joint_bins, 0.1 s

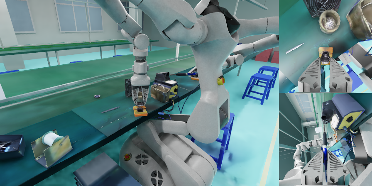R joints -169 -17 56 -147 110 -69 37, 81 -102 204, 43 89 -18, -28 -7 -96, 14. L joints -74 51 156 -150 -147 38 42, 233 184 63, 0 0 -100, -63 -78 0, 39. Camera -287 745 462, 62 -67 -40, -73 -69 1

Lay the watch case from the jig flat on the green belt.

127 127 131 129 130 128 128 0 128 128 128 128 128 128 128 71
